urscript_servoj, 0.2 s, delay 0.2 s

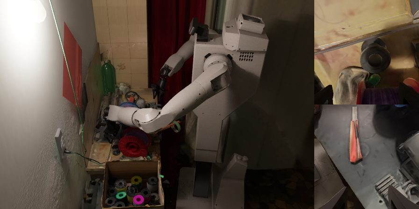R joints -43 -78 81 125 -52 -34 7, 389 -208 199, 26 46 -85, 87 -50 0, 43. L joints 68 43 -95 -81 134 52 -52, 617 215 139, 1 0 -100, -16 -99 -1, 69. Camera 127 1578 1379, 12 -82 -56, -99 -14 0
servoj([-0.7483, -1.3597, 1.4107, 2.1837, -0.9021, -0.5938, 0.1304]) # right
rq_move(133) # right
servoj([1.1923, 0.7518, -1.6605, -1.4063, 2.3369, 0.8993, -0.9000]) # left
rq_move(59) # left

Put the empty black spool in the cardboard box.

rq_move(131) # right
servoj([1.1822, 0.7099, -1.6658, -1.3498, 2.3229, 0.9054, -0.8767]) # left
rq_move(58) # left
